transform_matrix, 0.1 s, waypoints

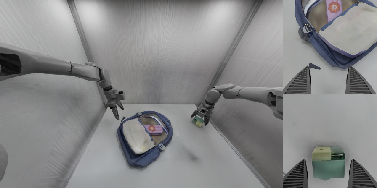R 534 -524 43, 8 -10 -99, 78 62 0, 111. L 506 199 179, 1 -19 -98, -99 12 -3, 98. Base. Camera 46 26 675, 83 0 -55, -1 -100 0
right matrix: -0.619 0.781 0.082 0.534 0.775 0.625 -0.100 -0.524 -0.129 0.002 -0.992 0.043; gripper: 0.111
left matrix: -0.127 -0.992 0.011 0.506 -0.975 0.122 -0.187 0.199 0.185 -0.035 -0.982 0.179; gripper: 0.098
base: 0.000 0.000 0.000

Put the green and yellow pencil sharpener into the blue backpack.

right matrix: -0.626 0.775 0.080 0.534 0.768 0.631 -0.105 -0.526 -0.132 -0.005 -0.991 0.041; gripper: 0.113
left matrix: -0.132 -0.991 0.009 0.506 -0.973 0.128 -0.193 0.199 0.190 -0.035 -0.981 0.180
